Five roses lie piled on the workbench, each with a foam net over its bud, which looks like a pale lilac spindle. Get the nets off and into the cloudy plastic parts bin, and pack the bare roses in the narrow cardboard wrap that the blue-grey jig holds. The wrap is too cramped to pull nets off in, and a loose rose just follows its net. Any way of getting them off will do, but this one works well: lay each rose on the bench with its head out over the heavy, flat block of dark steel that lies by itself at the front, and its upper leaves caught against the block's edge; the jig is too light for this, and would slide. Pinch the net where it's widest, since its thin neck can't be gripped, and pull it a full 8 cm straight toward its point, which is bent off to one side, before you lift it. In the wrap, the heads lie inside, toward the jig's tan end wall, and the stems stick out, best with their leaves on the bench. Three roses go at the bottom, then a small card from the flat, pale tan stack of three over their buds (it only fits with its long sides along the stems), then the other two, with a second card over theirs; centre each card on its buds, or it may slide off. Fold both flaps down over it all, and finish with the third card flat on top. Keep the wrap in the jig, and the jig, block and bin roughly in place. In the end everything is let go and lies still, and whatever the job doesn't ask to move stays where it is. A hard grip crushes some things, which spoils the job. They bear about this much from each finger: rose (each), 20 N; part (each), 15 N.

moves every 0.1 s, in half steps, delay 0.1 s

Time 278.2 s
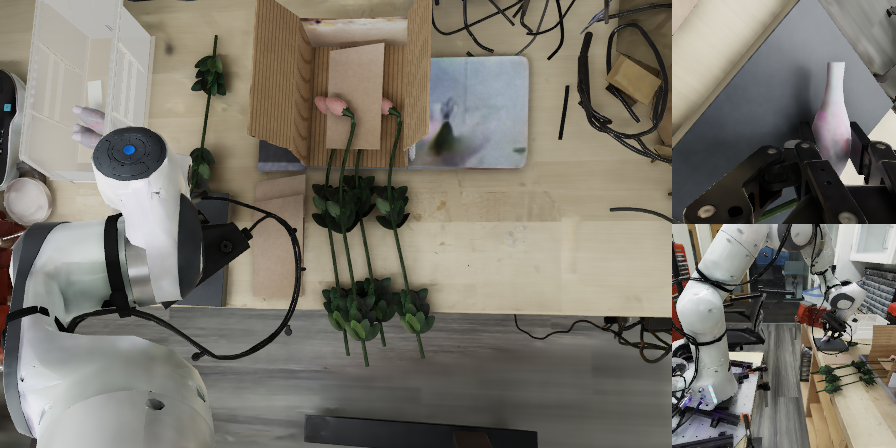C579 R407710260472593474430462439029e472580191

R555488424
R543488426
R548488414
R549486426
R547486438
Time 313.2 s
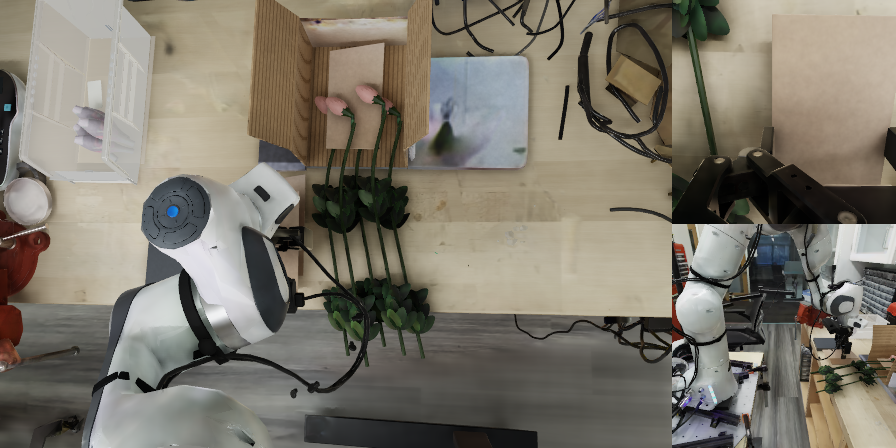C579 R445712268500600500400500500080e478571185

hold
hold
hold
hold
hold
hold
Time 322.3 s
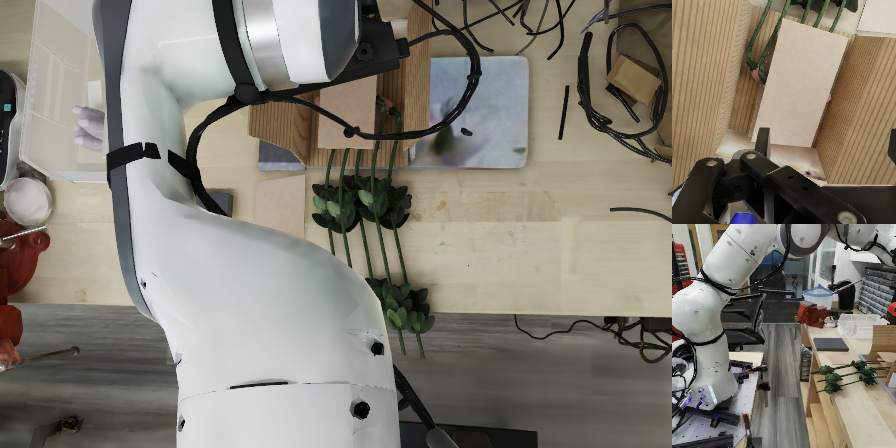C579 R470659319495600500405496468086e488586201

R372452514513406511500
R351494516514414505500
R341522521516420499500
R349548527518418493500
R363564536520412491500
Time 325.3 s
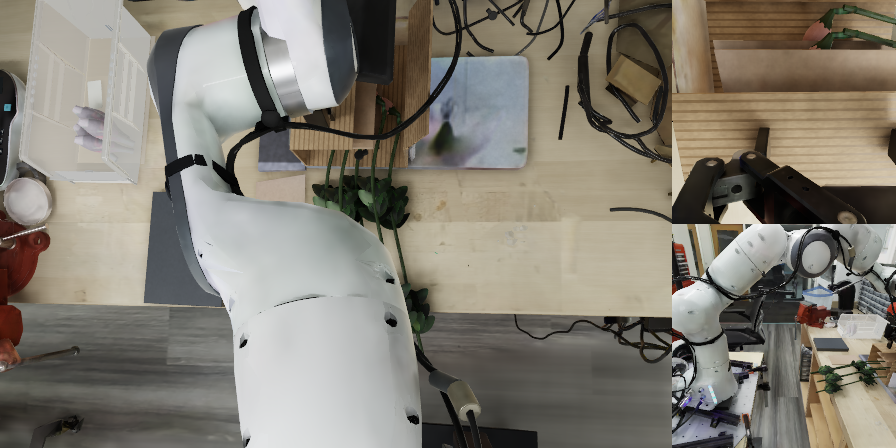C579 R471689320502600497494498400086e490596207

R497510516504498504500
R499510512504498504500
R498508510
R498506506
R496502502
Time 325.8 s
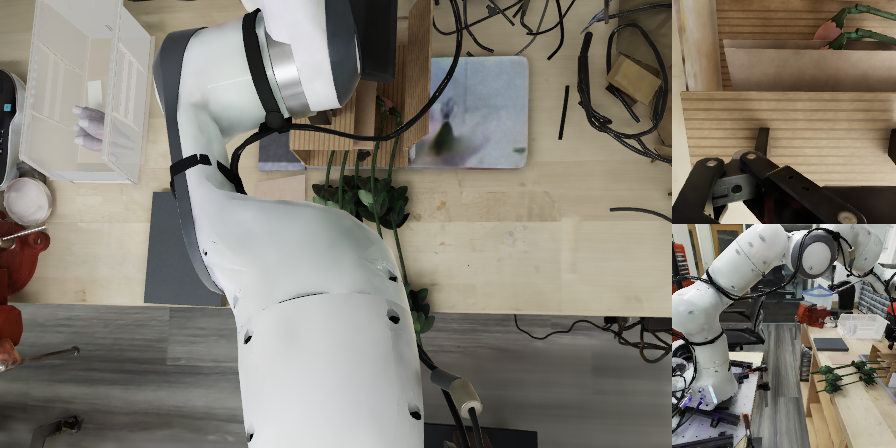C579 R471691322501600500495500400086e491596207

R494500500
R494500500
hold
hold
hold
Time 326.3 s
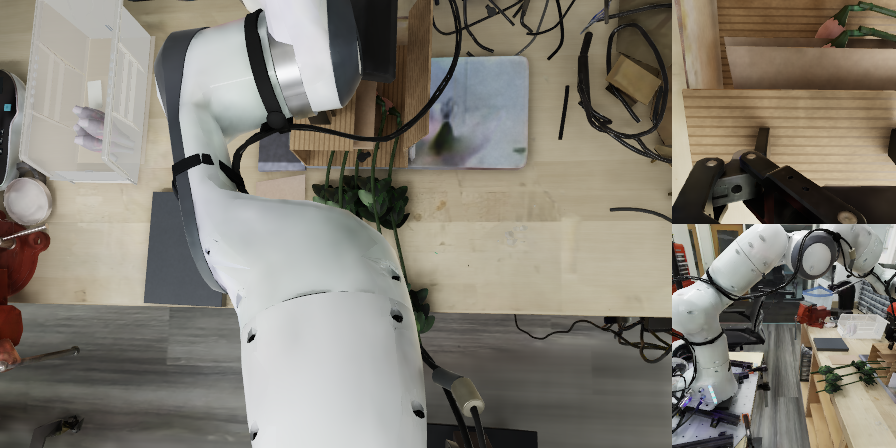C579 R471691322501600500495500400086e491596207

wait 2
R500476500
R502452500
R514418497
R528390493
R561366485
R589356480
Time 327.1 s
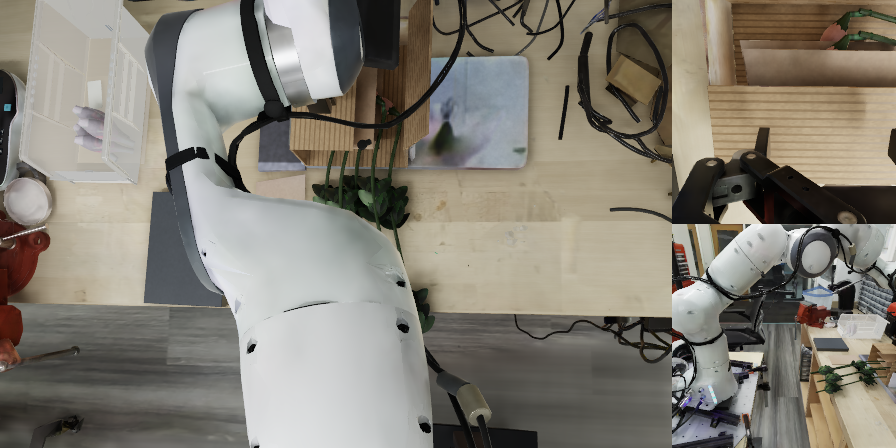C579 R473682324500600502495502400086e492595206

R613360477
R627368474
R637386474
R641402474
R649436476
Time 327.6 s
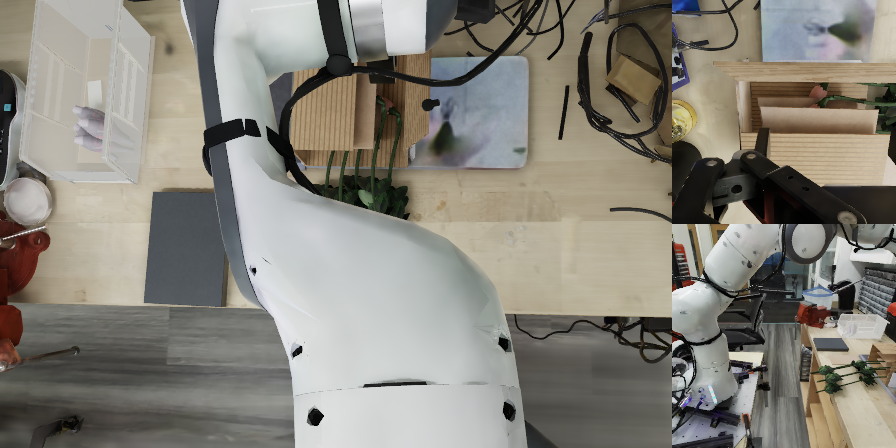C579 R495658323500600502495502400086e500587202

R655464477
R611522479
R565566483
R501594488
R462608494
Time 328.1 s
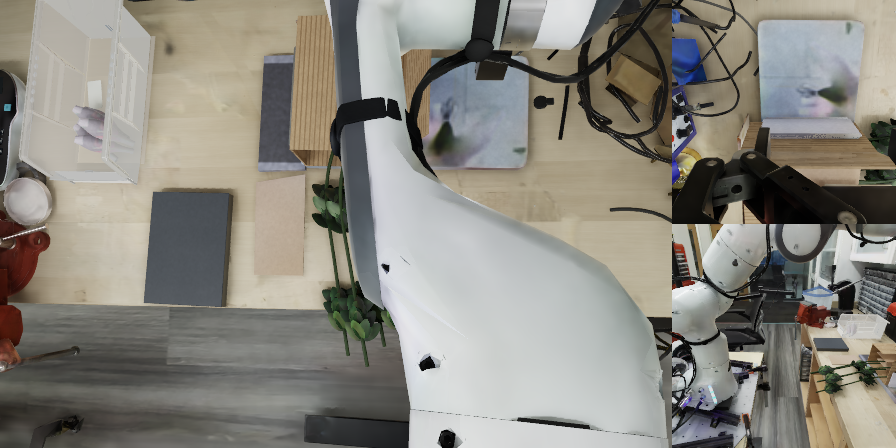C579 R519658321499600501495501400086e508587201

R456606494
R464598494
R472562491
R474530491500506496500
R460500494500506496500
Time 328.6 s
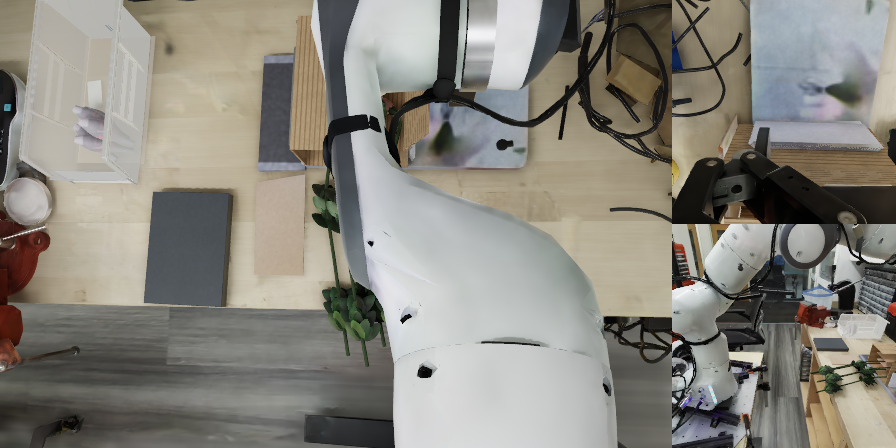C579 R512677321498600500498500400086e507590203

R442484497500506496500
R424480497500506496500
R412478498500508496500
R410488496500508496500
R412500496500508496500
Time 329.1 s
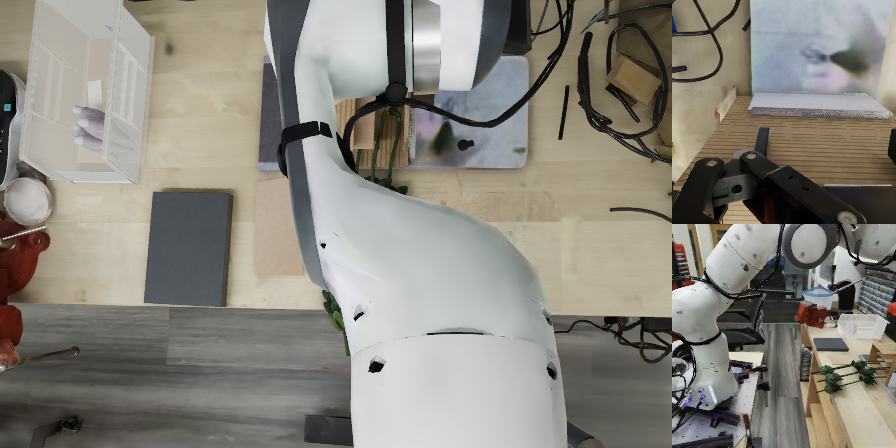C579 R500677322498600500498500400086e503590204

R424522495500506496500
R436540497500506496500
R456554498500506494500
R472558497500508494500
R486552499500508494500
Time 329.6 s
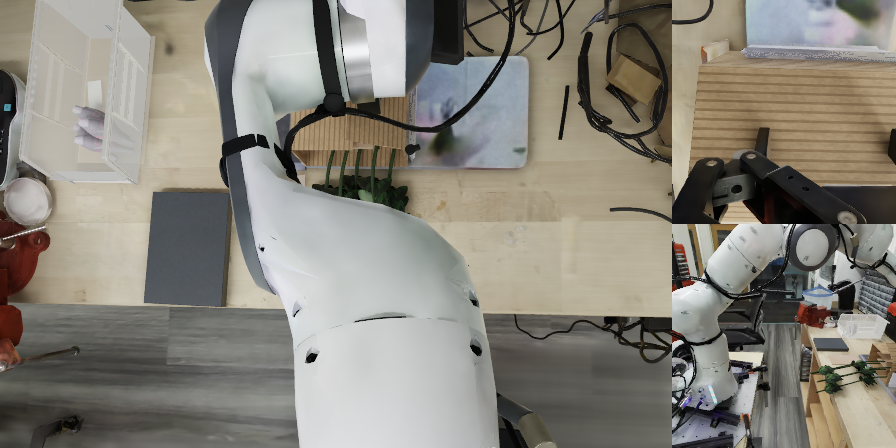C579 R485683322497600499498499400086e498592205

R496546498502506494500
R502526498502506494500
R504512498502506492500
R506502496502506492500
R506502496500506492500
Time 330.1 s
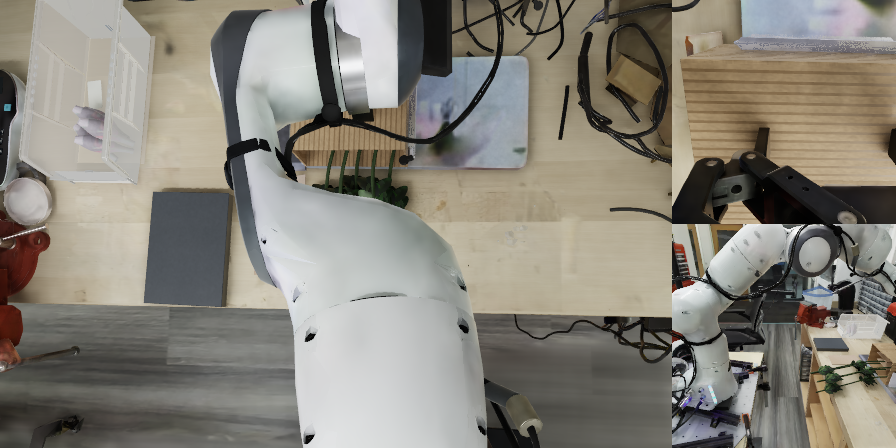C579 R483689322497600500498500400086e497594206

R506502496500506492500
R506500496500506492500
R506500496500504492500
R506500496500502494500
R506500494
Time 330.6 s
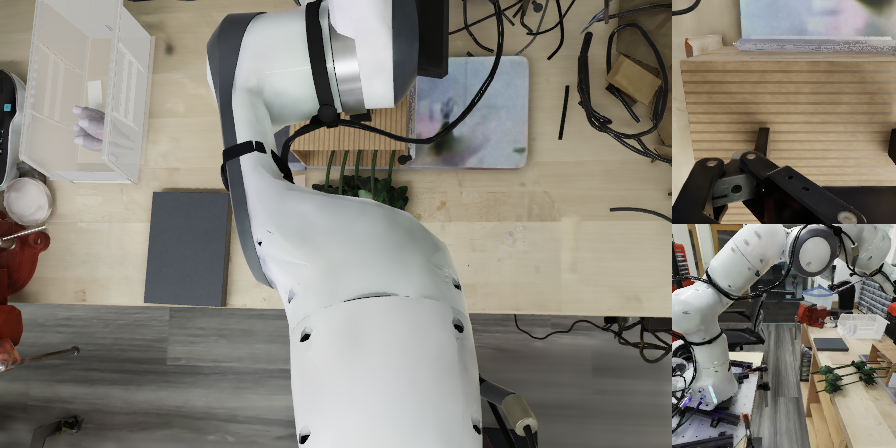C579 R483689322499600500495500400086e497594206

R506500494
R506500494
R506500494
R506500494
R504500496
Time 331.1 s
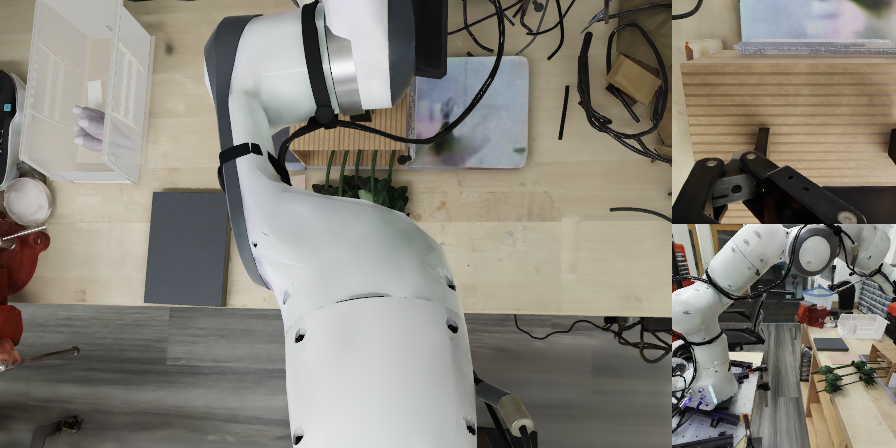C579 R484689322500600500495500400086e496594206

hold
hold
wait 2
R498478498
R498456498
R487430485500510500500
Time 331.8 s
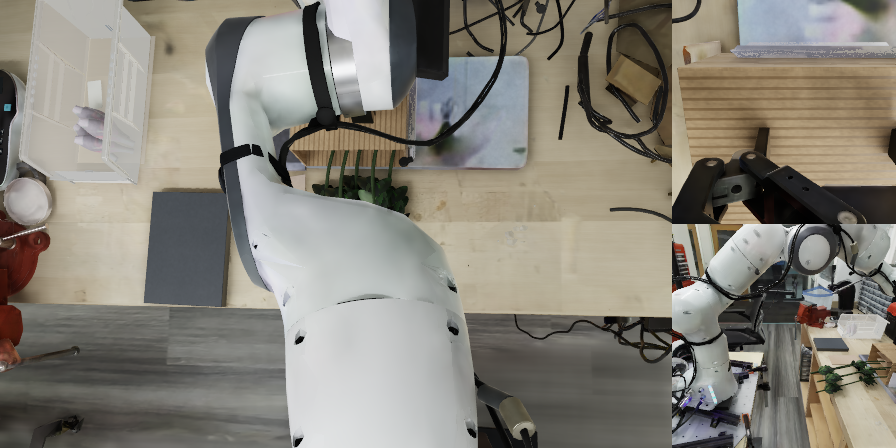C579 R484689322500600500495500400086e496593205

R477406469500522500500
R453410432502544498500
R430424401502564498500
R415446376504578498500
R408460364506586498500
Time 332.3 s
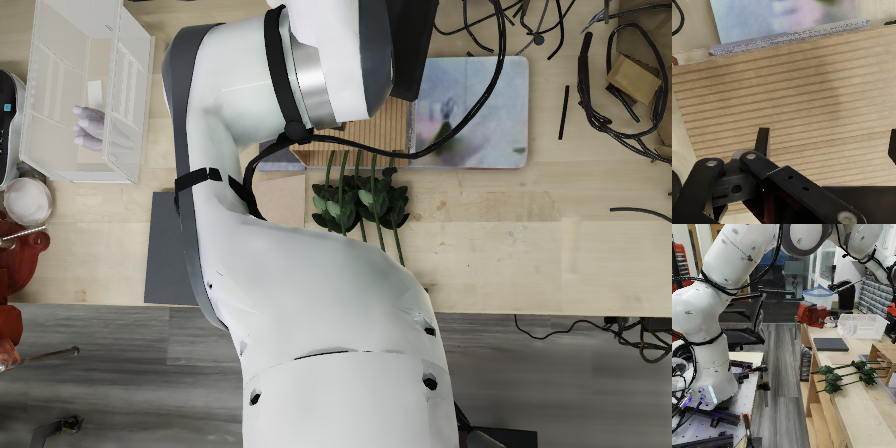C579 R478678315502600501472501404086e494583199

R412476362506590500500
R414486364508592502500
R418502371508594504500
R419516379508596506500
R419542391508594508500
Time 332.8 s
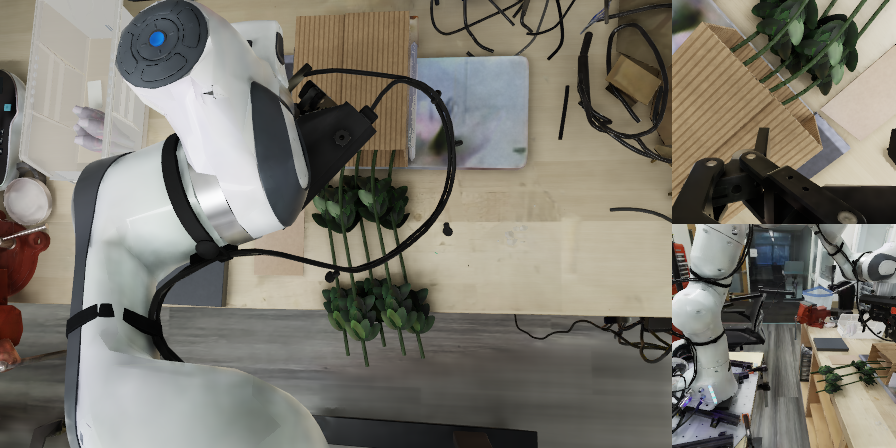C579 R461678289507600502421506439086e486567183

R418564403506592510500
R423588425503584512500
R430604445501578512500
R445606470501562512500
R454608492499550512500
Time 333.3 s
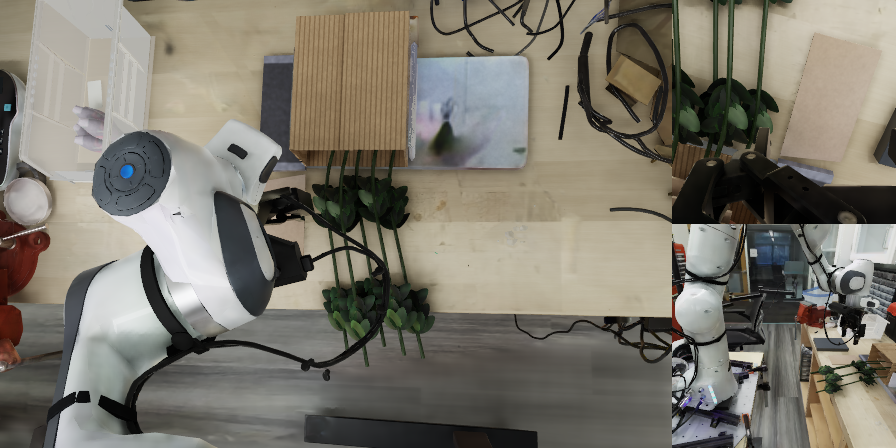C579 R449693273505600501402505482086e482564178

R466600509498534510500
R475590521500522508500
R479576529500514506500
R481566531502508506500
R479542531502506504500
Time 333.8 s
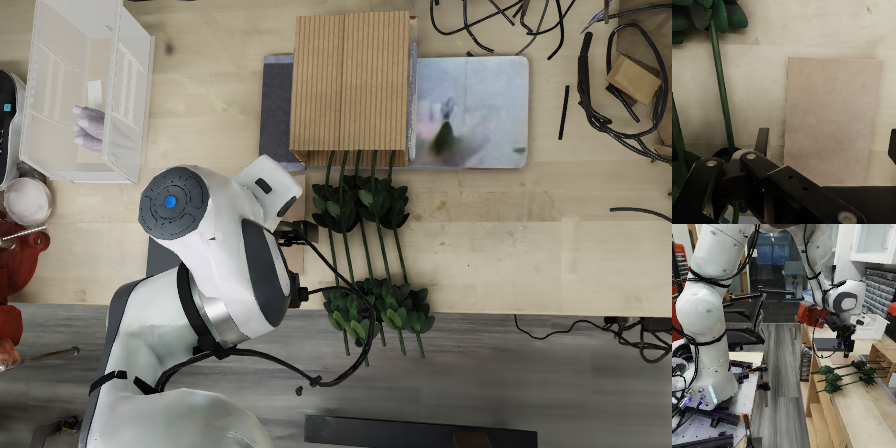C579 R448711270502600499400502499086e479570184

R477522533502504504500
R475506531
R473498531
R475496531
R475498529
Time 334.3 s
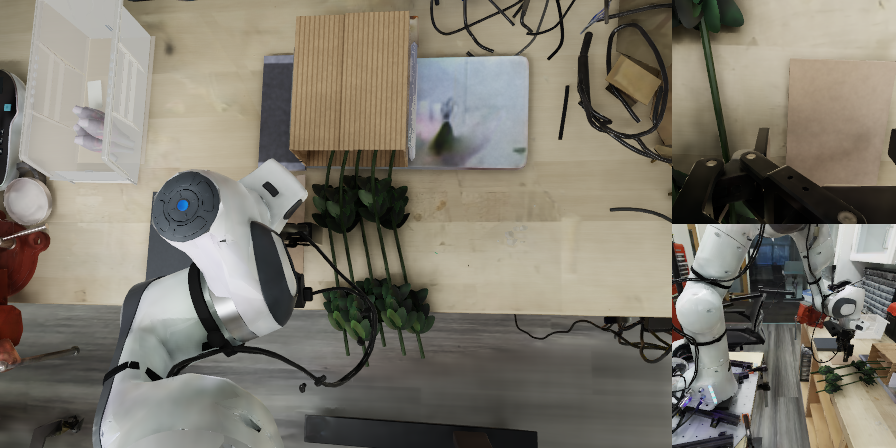C579 R448715270502600500400502500086e478573187

R479500525
R485502517
R494502508
hold
hold
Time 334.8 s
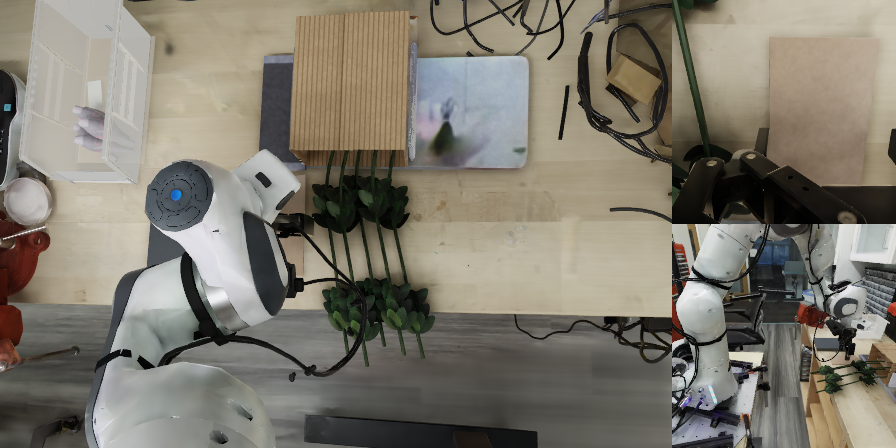C579 R444715274500600501400500501086e476574188

R504496496
R502496496
R502496496
R500496496
R500496498
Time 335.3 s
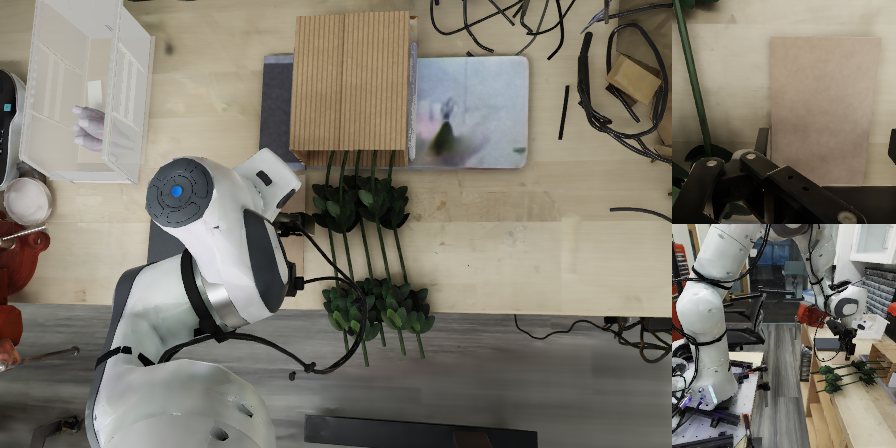C579 R445715274500600500400500501086e476575189

R500496498
R500496498
R500496498
R500496498
R500496498
R500496498
R500496498
R500498498
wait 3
R502512498
R504522498
R504522498
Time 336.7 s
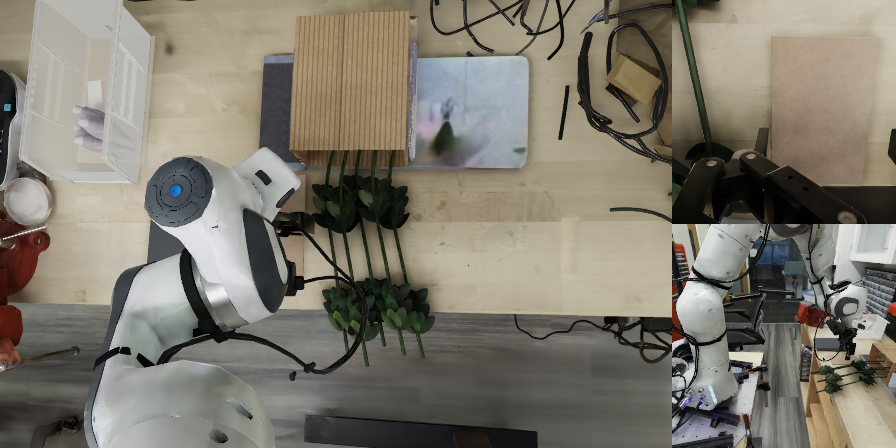C579 R445715274500600500400500501086e476574188

R502526500
R502530504
R500528508
R500530510
R499532512
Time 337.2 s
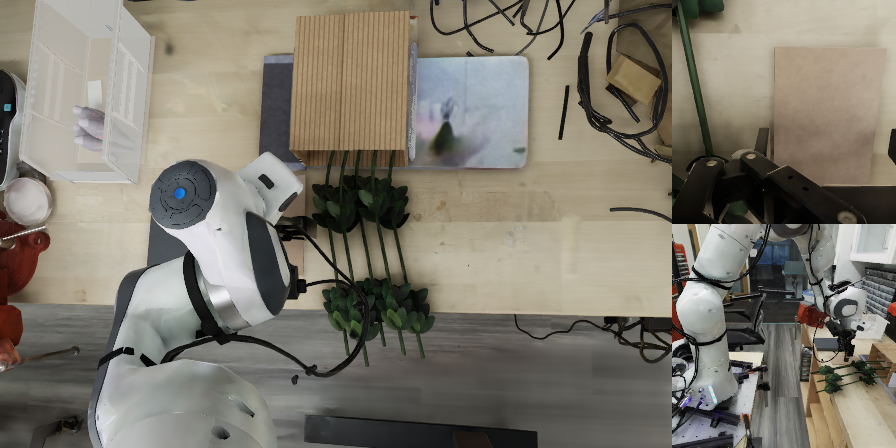C579 R445717272501600498400501501086e476575189

R499528514
R497530514
R497532516
R497530516
R497526516
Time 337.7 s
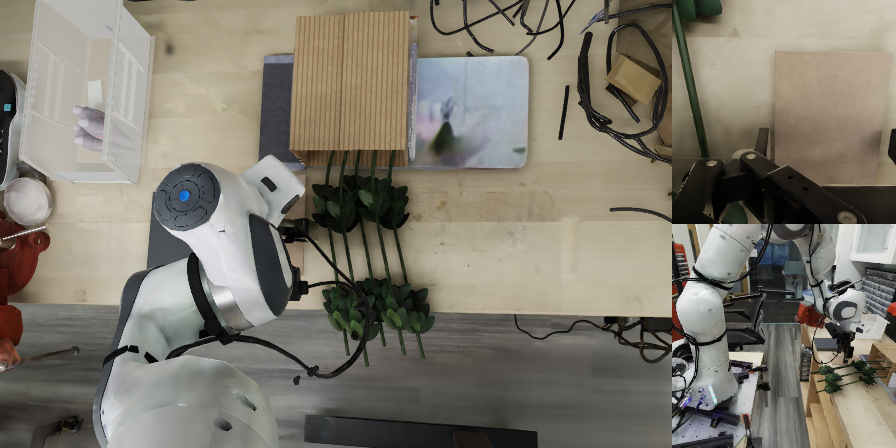C579 R446719272501600498400501501086e476576190

R497522518
R497518518
R497516518
R497514516
R499512512
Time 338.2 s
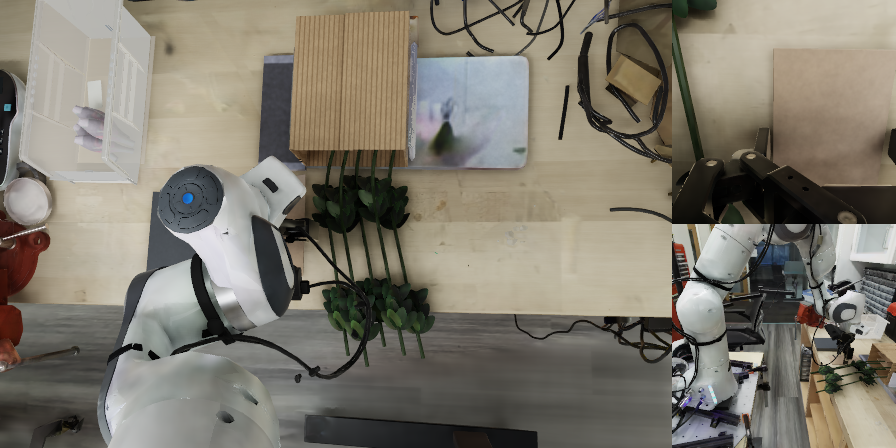C579 R445721273500600500400500501086e475577191

R500506508
R500502504
hold
hold
hold
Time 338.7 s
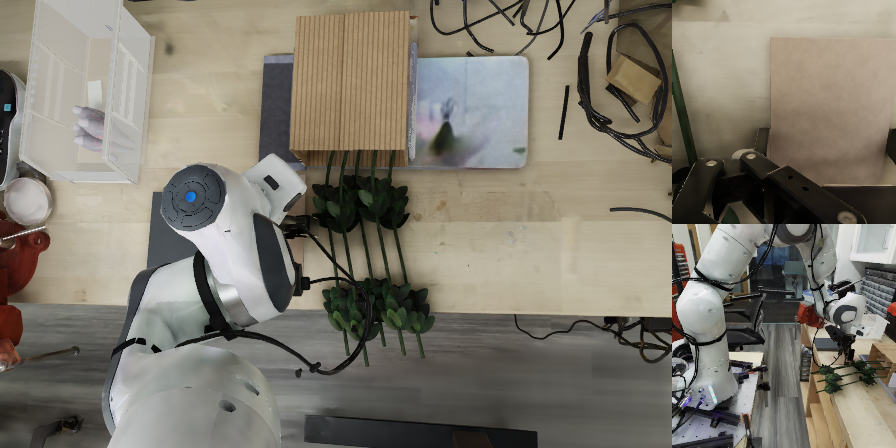C579 R445722274500600500400500501086e475578192

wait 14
R502498498498500500491
R502498498498500500491
R502498498498500500493
R504502494
R504504494
R502502494
R502502496
R502502496
R502502496
R502502496
R502496496
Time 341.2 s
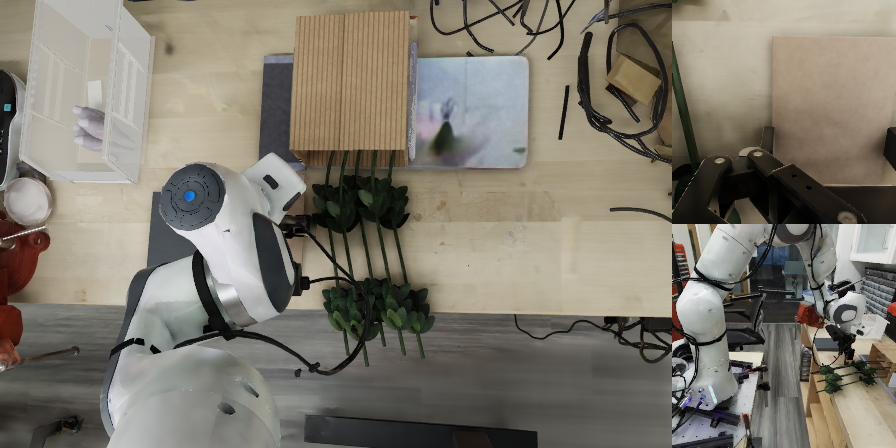C579 R445721274500600500400500501079e475578191

R502490498
R502460500
R502432500
R500436500
R502450500
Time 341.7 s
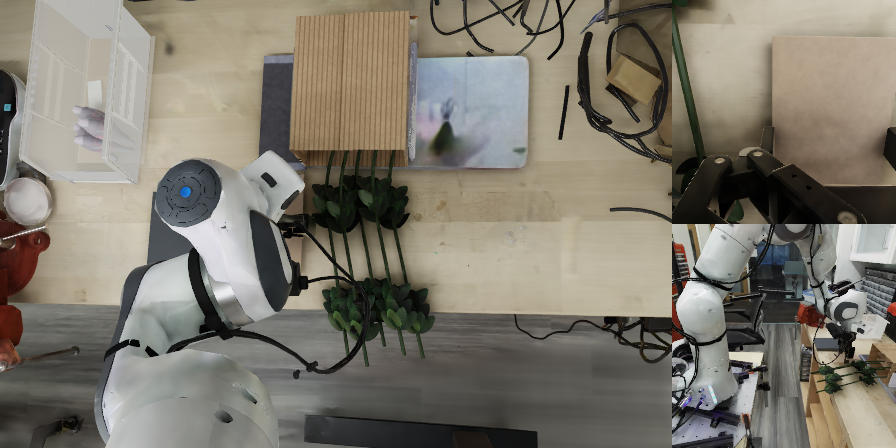C579 R445718274500600499400500501079e476577190

R502474496
R504492494
R504500494
R504500494
R502498498
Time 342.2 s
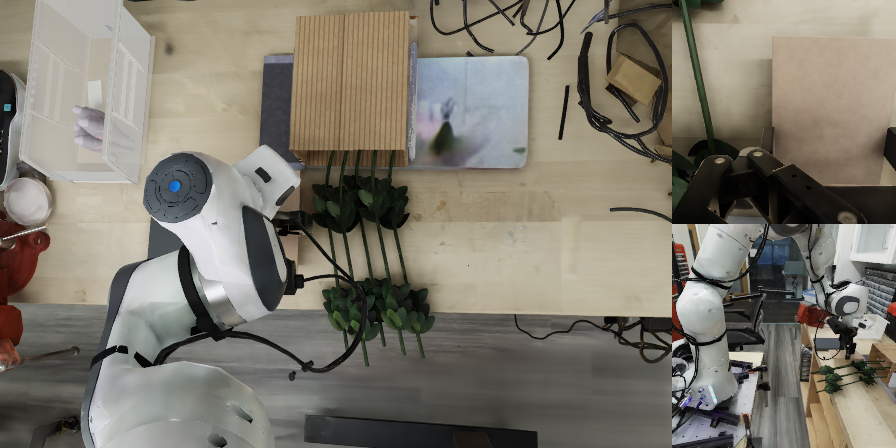C579 R445713274500600499400500501079e477574188

R502496500
R500494500
R500496500
hold
hold
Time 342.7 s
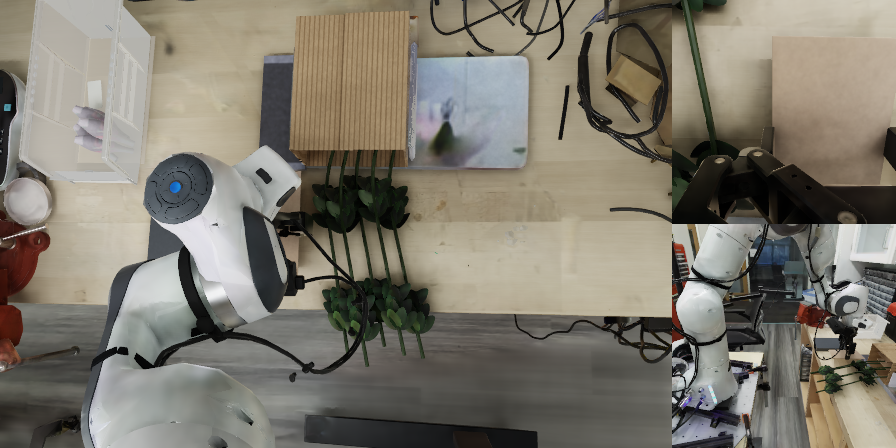C579 R445713274500600499400500501079e477573187

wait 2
R500476492
R497450484
R499412466
R498382450
R508358444
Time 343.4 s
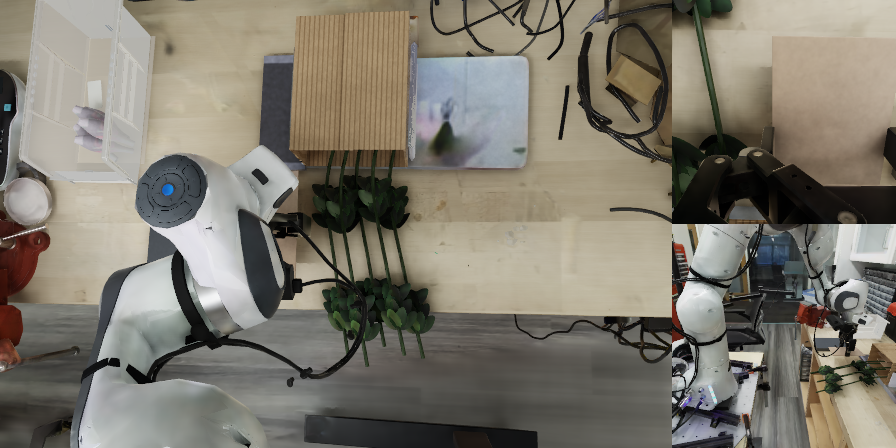C579 R445707272500600500400500501079e478570183

R517344441
R538342464500504500500
R556348490
R576380537
R589414578
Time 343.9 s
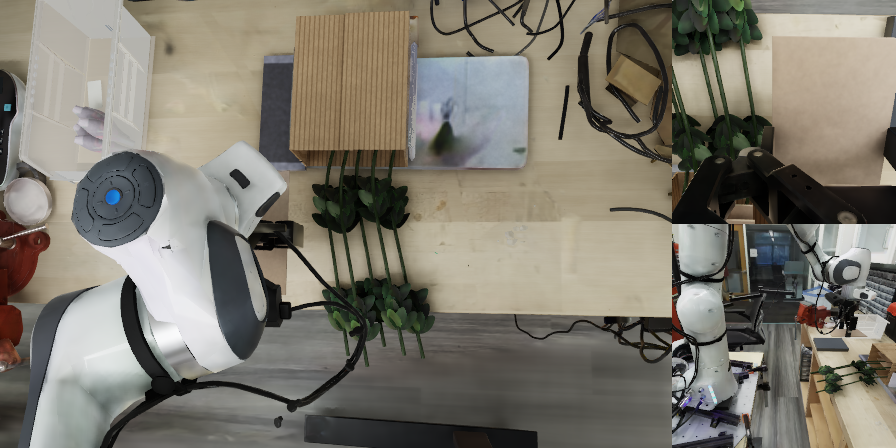C579 R450678267500600501400500501079e485558168

R593456620498504498500
R592490648
R581522669
R570544681
R558558684
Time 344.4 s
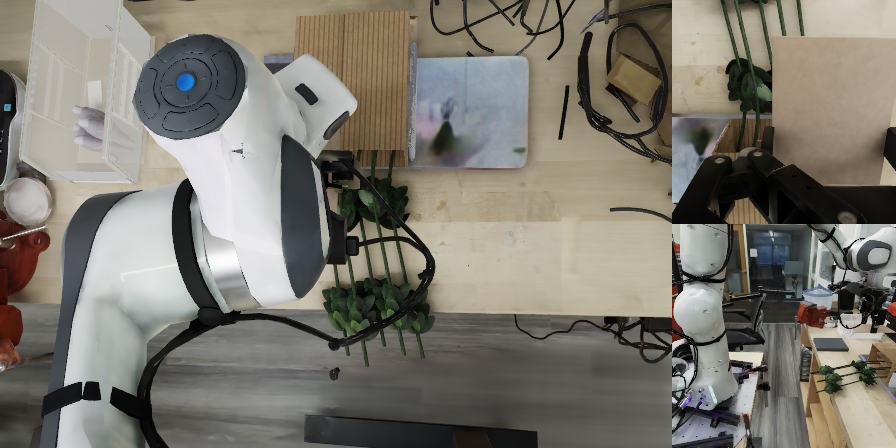C579 R470668288500600502400500503079e488562175

R552564680
R539568660496502500500
R530568643
R519570613
R512570590
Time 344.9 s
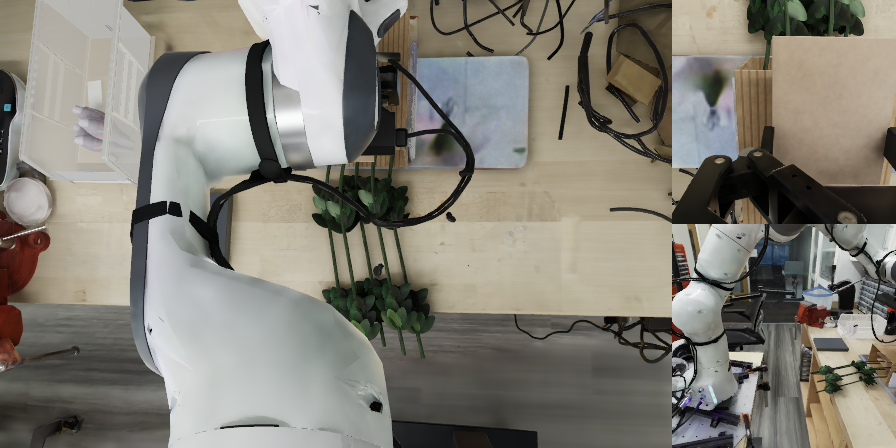C579 R478677310499600501400499504079e488577193

R505568562
R502564542
R499546528
R501530524
R501518522
